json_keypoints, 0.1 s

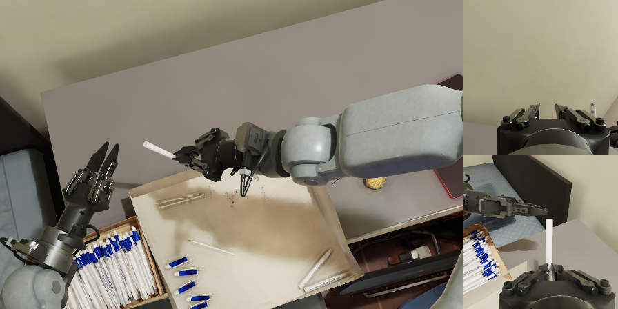R 450 -13 209, 36 67 -65, 88 -47 0, 8. L 500 97 224, 76 -65 -4, -55 -67 50, 27. Camera 152 -24 1248, 25 -8 -96, -32 -95 0
{"right": {"points": [406.8, -93.7, 286.2, 438.2, -6.5, 208.7, 462.7, -19.8, 208.8]}, "left": {"points": [408.5, 174.3, 229.0, 487.3, 81.0, 235.6, 512.7, 112.5, 212.5]}}

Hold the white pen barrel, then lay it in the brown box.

{"right": {"points": [423.1, -69.9, 280.6, 463.4, 18.9, 210.0, 480.4, 8.4, 209.3]}, "left": {"points": [408.5, 174.4, 228.8, 487.4, 81.4, 235.4, 512.4, 112.3, 212.5]}}
